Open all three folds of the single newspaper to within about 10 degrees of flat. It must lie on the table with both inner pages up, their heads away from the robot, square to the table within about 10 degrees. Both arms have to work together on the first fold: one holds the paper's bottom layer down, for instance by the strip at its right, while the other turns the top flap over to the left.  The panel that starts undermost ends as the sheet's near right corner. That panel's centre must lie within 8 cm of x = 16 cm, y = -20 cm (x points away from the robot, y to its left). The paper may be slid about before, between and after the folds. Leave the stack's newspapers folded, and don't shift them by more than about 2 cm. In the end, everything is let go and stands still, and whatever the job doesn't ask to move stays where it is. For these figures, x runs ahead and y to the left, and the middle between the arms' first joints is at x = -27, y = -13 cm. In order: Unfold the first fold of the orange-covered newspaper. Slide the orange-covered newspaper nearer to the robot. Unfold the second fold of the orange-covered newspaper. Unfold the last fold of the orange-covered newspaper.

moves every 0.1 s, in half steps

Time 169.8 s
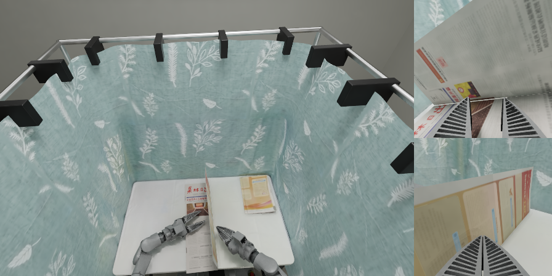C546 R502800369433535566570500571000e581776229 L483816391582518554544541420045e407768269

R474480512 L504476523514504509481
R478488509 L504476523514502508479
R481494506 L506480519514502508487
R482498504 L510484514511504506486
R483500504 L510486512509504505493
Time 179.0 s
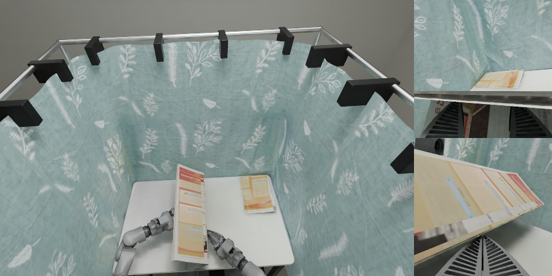C546 R487800364430521568567485573000e578774225 L470786387582518554549526417079e395757258

R497488507 L493496497
R502492507
R503496508
R503498508
R504498506
R504498506
R502498505
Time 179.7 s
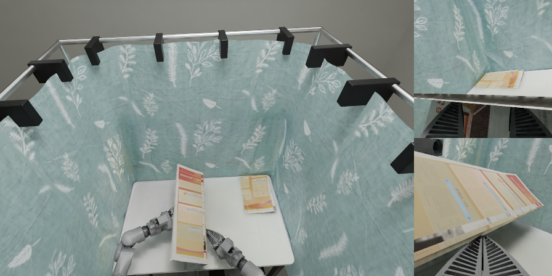C546 R487799365430521569567485573000e577774225 L469786386582518554549526417079e394756257

R503498503
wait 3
L497498501
L496496500
L491492501503500499500
L489490502503500497500
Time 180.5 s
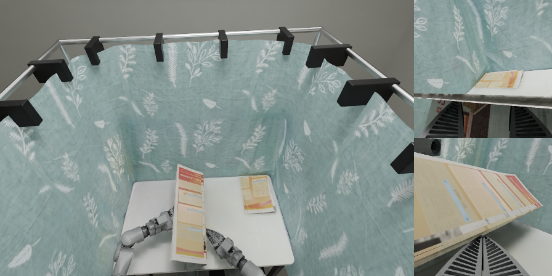C546 R487798365431521569567485572000e577774225 L468786386583518553548526416079e394756257

L487488501502500494500
L486484503
L485484505503500497500
L485486505504500495500
L483484504e491488507
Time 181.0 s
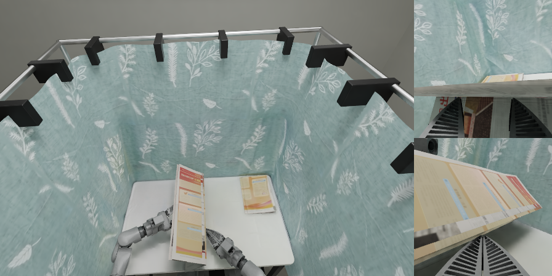C546 R487798365431521569567485572000e577774225 L465783386584514553549525416079e394756258

L484484503503500497500e488484508
L487492501503500499500
L489494502501500496500
L492492503
L492492503
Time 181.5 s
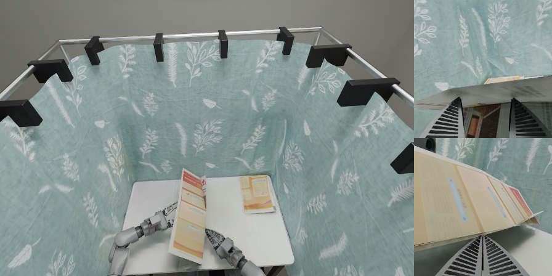C546 R487798365431521569567485572000e577774225 L462782386584512553549524417079e393755258

L493490502503500497500e493488508
L492492503e493488508
L494496504
L499494504
L501496503
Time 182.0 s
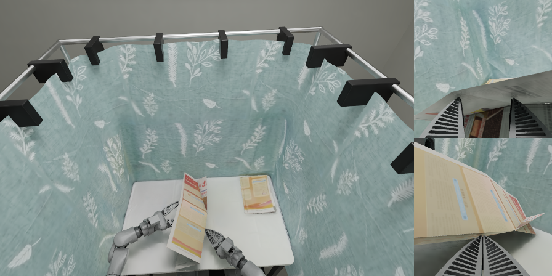C546 R487798365431521569567485572000e577774225 L462781386584510553550525417079e392753259

L501496503
L499496502
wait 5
R502504501 L504502500501500503500
R506508500496500500500 L510502497
R509514499494500500500 L514508492505502504496
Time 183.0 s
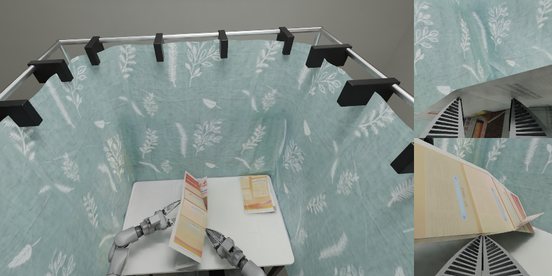C546 R488799365431522569568486572000e577774225 L463780386584510553549527417078e392753259

R510516497494500498500 L514514490504500506500
R510516497493500497500 L517514489504500506491
R509518499492500499500 L518514486504500506493
R509518499492500499500 L518512486506500507487
R511520500493500497500 L521514484506500507490
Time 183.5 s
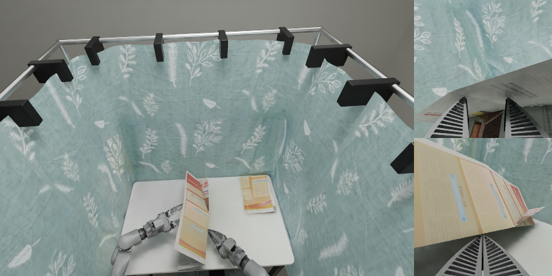C546 R491803365432527568568489573000e578774225 L467783384583511554548533419060e393754256

R510518502493498497500 L521516484506500507483
R510520502492498499500 L522518482506500507487
R509518504492500499500 L524518481507500505482
R509520504493500497500 L524520481505500504488
R509520505493500497500 L526522482504500506482
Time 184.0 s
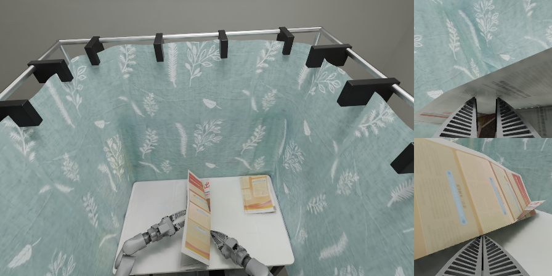C546 R494808366432533566568492573000e578775227 L472786381583512555547540421027e394755253

R509518505493500497500 L526524482506500507488
R509518505493500497500 L525524484506500507486
R508518507492500499500 L524522488506500507492
R508518507494500500500 L521520489504500506494
R508520507494500498500 L521520491504500506500
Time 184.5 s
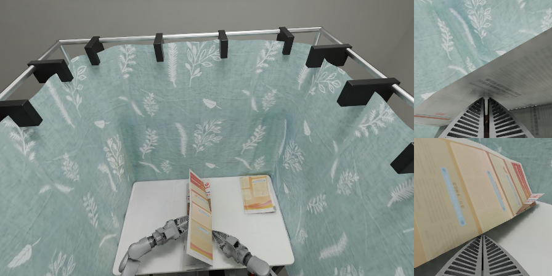C546 R497812367433537564568495573000e578776229 L477790379582513556545546424005e395757251

R506522507493500497500 L519520494506500507495
R504520506493500497500 L517516496507500505500
R504518506494500500500 L513514499505500504500
R504516506494500500500 L511516500502500505500
R504516506494500498500 L508512501504500506500
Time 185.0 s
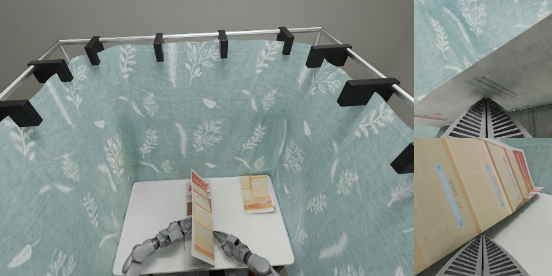C546 R499817369434542562568498573000e578778232 L480794378581514557543552426000e397759251

R502514505494500498500 L510510502505500504500
R505514504 L510516497
R507512503 L504524495
R510510502 L503530493
R511506500 L503532493
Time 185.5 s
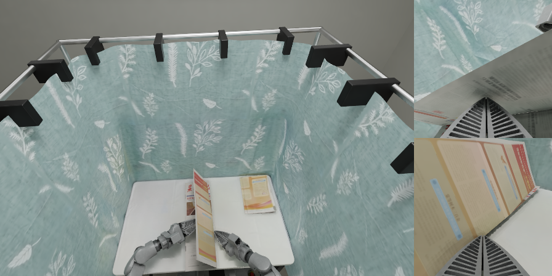C546 R501820370435544562568499573000e579778233 L482799377581514557543553427000e398761251

R507506498 L502522494
R510506497 L501518496
R513504499 L501520496
R513504499 L501520496
R510502497 L501510498
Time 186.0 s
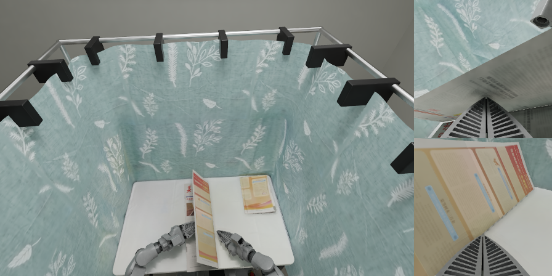C546 R505820370435544562568499573000e580778233 L482803376581514557543553427000e400762251

R508500497 L503506499
R508500497 L503504499
R508498497
R507498498
R503498497
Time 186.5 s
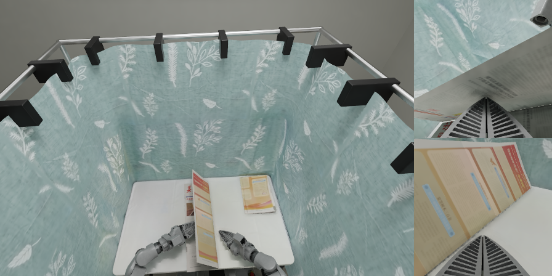C546 R507820370435544562568499573000e581778233 L482803376581514557543553427000e400763251

hold
R497498497
hold
hold
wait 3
R506496530509500505500 L500500506
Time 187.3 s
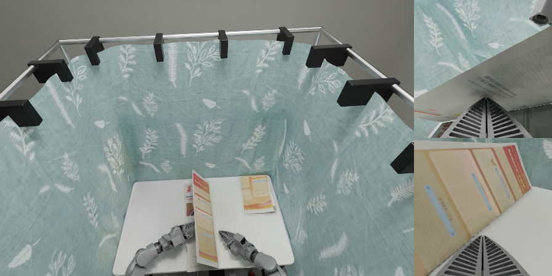C546 R507820371434543562568499573000e581778234 L482803376581514557543553427000e400763252

R512492560516500508500 L500500511500502500500
R513490567519500507500 L500502513
R505490562517500506500 L499498530
R499494559517500506500 L502498546
R493496553517500506500 L500498562500500500500
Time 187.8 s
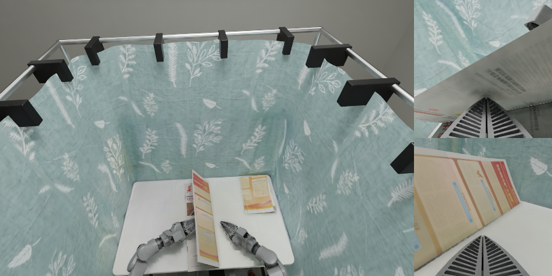C546 R510819384432531567568493573000e579781241 L483804381581514556541553426000e401764257

R487496546515498506500 L499500570
R481500540512500502500 L495502575
R474502535513500500500 L493502574499500502500
R481500523508500501500 L492500566
R494498511 L493500559
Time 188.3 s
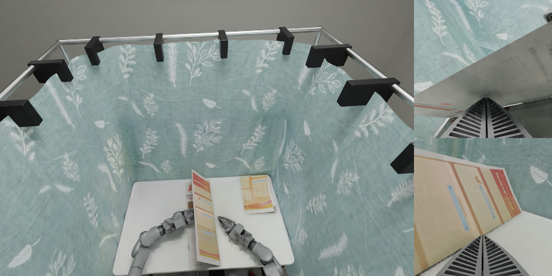C546 R506819392431522569568487572000e576783249 L482807399581516556541553425000e405765273

R497498503 L493502540502500501514
R497500503 L495500526502500501507
R497500503 L495506507498500499513
R497498503 L496510494495498496509
L494512487492498493520
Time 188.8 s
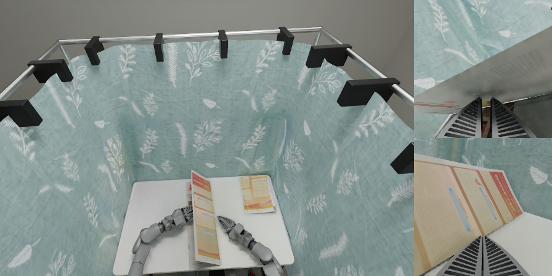C546 R506819392431522569568487572000e576783249 L481809402581516556542551425018e406765278

L493516485490498492516
L493516485491498495523
L495516485491498495518
L496514483491498495525
L496516483491496495518
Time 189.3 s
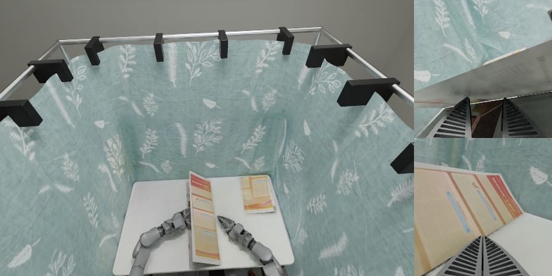C546 R505819392431522569568487572000e575783249 L481812398581516556545544422055e406766275

L497516484491498495525
L497516484491498495519
L499514485491498495524
L499514485491498495517
L499512487492498493523
